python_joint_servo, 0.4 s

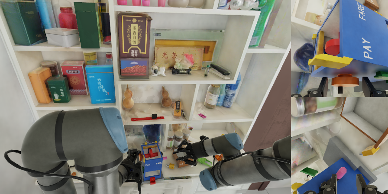R joints -71 -102 -139 11 123 78, 466 -136 125, 33 67 -67, -61 -39 -69, 33. L joints -83 -117 -154 61 55 90, 459 70 132, 76 -51 -41, -51 -6 -86, 56. Camera -95 108 817, 86 -9 -50, -8 -100 3
right.servo_j([-1.246, -1.786, -2.434, 0.191, 2.148, 1.369])
right.gripper.move(0.033)
left.servo_j([-1.452, -2.044, -2.679, 1.057, 0.961, 1.565])
left.gripper.move(0.056)

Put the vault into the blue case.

right.servo_j([-1.141, -1.685, -2.622, 0.435, 1.807, 0.963])
right.gripper.move(0.034)
